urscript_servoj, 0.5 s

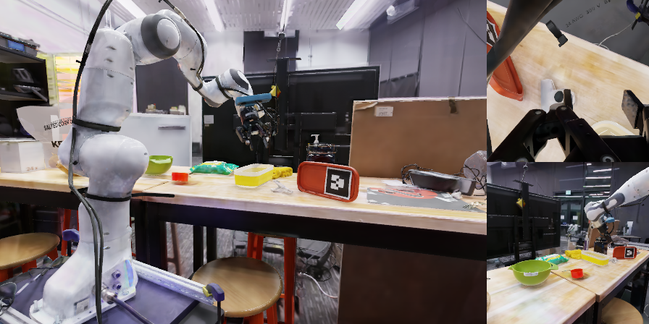R joints -3 8 -5 -100 -30 88 -39, 491 -205 170, -39 -47 -79, -61 77 -16, 55. Camera -391 -571 232, 89 44 -13, 44 -90 1
servoj([-0.0514, 0.1362, -0.0823, -1.7539, -0.5294, 1.5329, -0.6799])
rq_move(97)

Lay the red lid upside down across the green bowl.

servoj([-0.0506, 0.3944, -0.0993, -1.5180, -0.7428, 1.4692, -0.9266])
rq_move(95)
